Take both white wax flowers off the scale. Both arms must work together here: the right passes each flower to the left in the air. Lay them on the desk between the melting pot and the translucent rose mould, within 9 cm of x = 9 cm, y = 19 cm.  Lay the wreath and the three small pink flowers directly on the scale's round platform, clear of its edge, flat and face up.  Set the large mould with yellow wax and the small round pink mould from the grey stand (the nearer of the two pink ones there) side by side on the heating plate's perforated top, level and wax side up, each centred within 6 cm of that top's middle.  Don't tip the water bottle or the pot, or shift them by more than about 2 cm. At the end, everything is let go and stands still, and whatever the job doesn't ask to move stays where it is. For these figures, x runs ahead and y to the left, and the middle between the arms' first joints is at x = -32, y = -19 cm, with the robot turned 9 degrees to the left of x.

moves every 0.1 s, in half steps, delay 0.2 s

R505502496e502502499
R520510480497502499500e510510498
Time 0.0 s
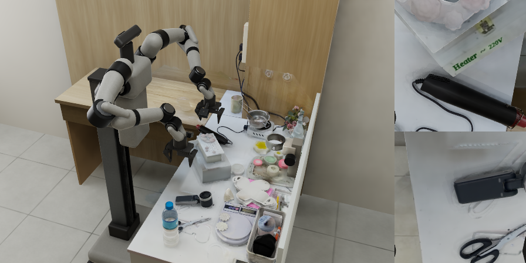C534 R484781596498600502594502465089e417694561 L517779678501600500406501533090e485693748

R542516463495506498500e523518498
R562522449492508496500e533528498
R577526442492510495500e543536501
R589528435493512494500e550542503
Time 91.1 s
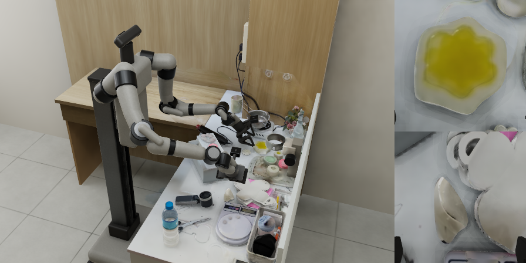C534 R537794606500586552600503495079e451720573 L577814686569572490485500401089e464772710

R412438679487396494500e551464547
R385444691488386496500e554466555
R428452635495424491500e542476544
R480480537495472493500e514488516
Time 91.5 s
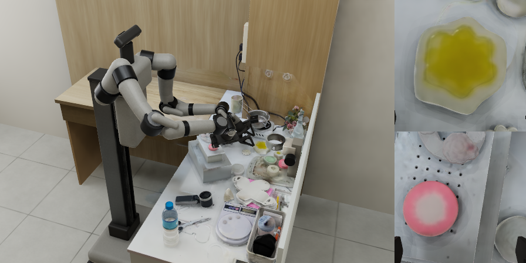C534 R522780650468586539578500563079e461715581 L577814686569572490485500401089e464772710

R502502493495496498500
R502504495
R501504497
R501504497
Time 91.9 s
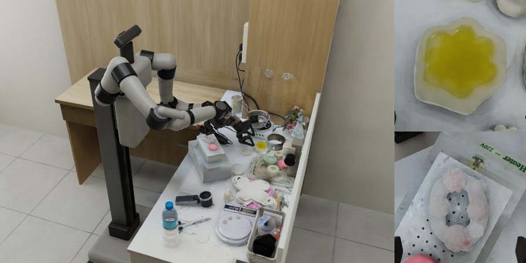C534 R519777654466588533570500572079e464713585 L577814686569572490485500401089e464772710

R501502497
hold
hold
R497510503 L506506500
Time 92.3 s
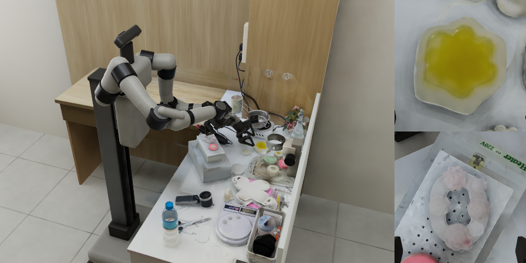C534 R520777654467588533569500572079e464713585 L577814686569572490485500401089e465772709

R494520507 L512514498500498500500
R491526510 L516520496500496500500e507502466
R490528512e505494509 L519516495499494498500e505502456
R491526516e508488510 L520516491
R493518515 L520514491
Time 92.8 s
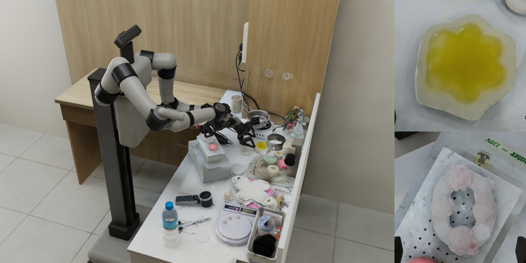C534 R518782654466589532570501572079e464714585 L579818687569572493488501401089e466772706

R499510520 L520514497
R495516517 L520514497e513494472
R491524516 L521514499e514494469
R491526516 L520514491
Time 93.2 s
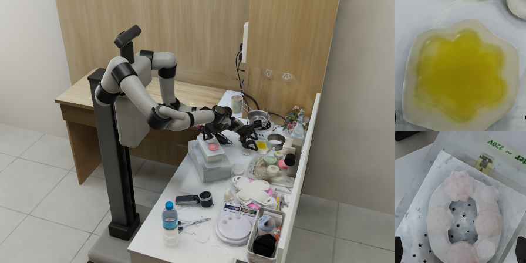C534 R517786656467589532569501572079e465714587 L583821686569572493489501401089e469771702

R491520516e505500509 L516510492
R494514513e505496509 L515506499
R498506511 L511504500
R498506511 L509504497
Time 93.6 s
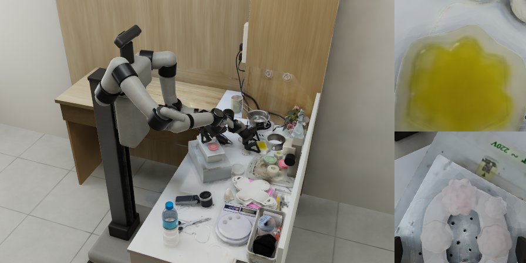C534 R515790657466589532569501572079e465715587 L585824685569572493489501401089e471770699

R498504511503500501489 L508502497497500499477e504498482
R498506511503500501489 L506500500499500498477e501498480
R495506508503500501474 L503500497498500501485
R494506507503500501481 L502500495497500499485
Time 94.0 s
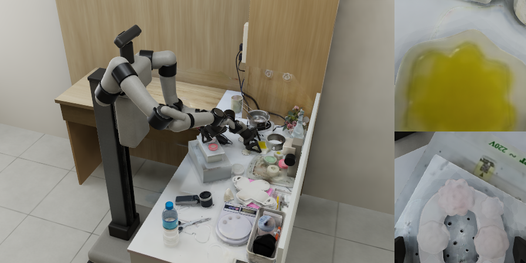C534 R516790657467589532569500572068e466714588 L587825685569572493489501401082e472769697

R494506507503500501490 L501500497497500499485
R494506507503500501494
R494506507501500502494
R496504506501500502494
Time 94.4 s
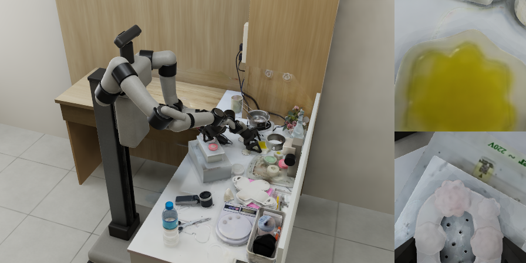C534 R516790658467589532569500572056e466715588 L587825685569572493489500401082e472769696

R496494506501500502504 L495488498
R496482506 L490478497
R495472504 L490470495
R501466502 L487472494
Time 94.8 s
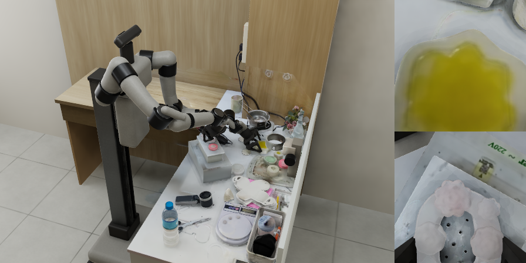C534 R515790658466588533569500572056e466714588 L586823685570571492489500401082e471770696

R504462494 L488470491
R504462494 L487470494
R507462495 L486472497
R508462497 L486472497
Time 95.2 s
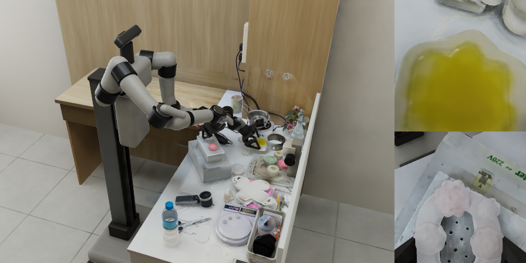C534 R514785659465588533569500573056e465712587 L584818684570571491489499401082e468771696

R508472497e499472498 L490482497e492504490
R505482496e500476500 L495492498e496500489
R504490499
R504494500
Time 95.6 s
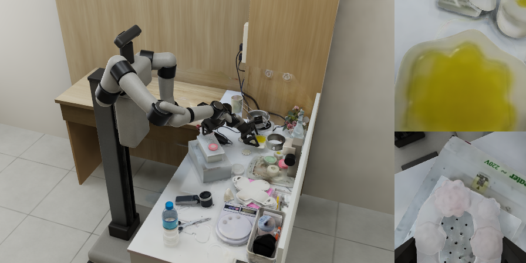C534 R514781658465588532569501572056e465709586 L582814683570571492489499401082e467772696

R504492500
R504492500 L501496502
R503492503
R503496501
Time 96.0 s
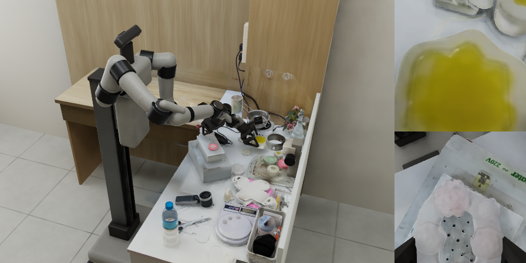C534 R514781658465588532569501572056e465708587 L582814683570571492489499401082e466772695

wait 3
R511498500501506497500e499502496
R540494494507520495500e495510493
R581488477510542492500e491522488
R616492449514564493500e487536481
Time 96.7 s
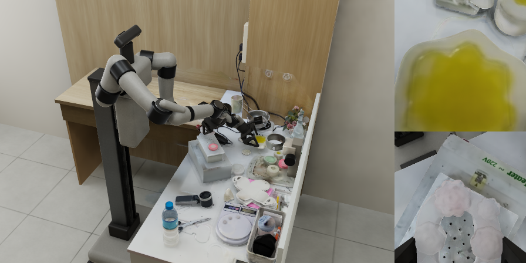C534 R518779659469588536572497570056e465709586 L582814684570571492489499401082e467772695

R635502410515580494500e481548477
R645512366515594494500e476556475
R636526320514602497500e471560472
R611548274512610504500e465564474
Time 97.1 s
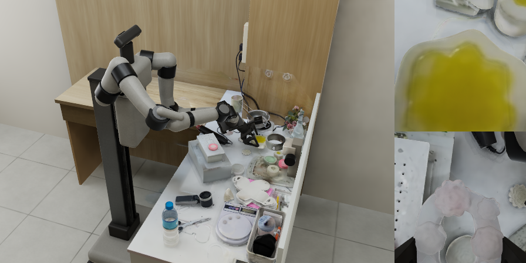C534 R546774645500583555596485523056e462715583 L582814684570571492489499401082e467772695

R571576235510614511500e461566474
R521600220506612517500e456564478
R469616219504606522500e454560480
R424620240503598525500e453556483
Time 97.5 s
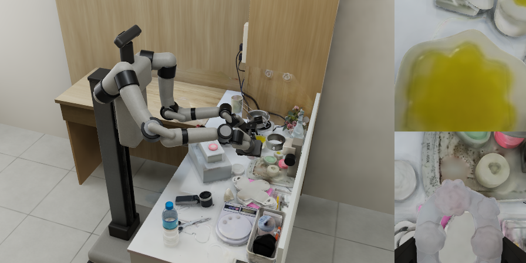C534 R565782595541579546584488447056e456726578 L582814683570571492489499401082e467772695

R396616274501586525500e454548485
R385604321500570523500e460540489
R397582371499552520500e470530494
R429554424499530515500e482518496
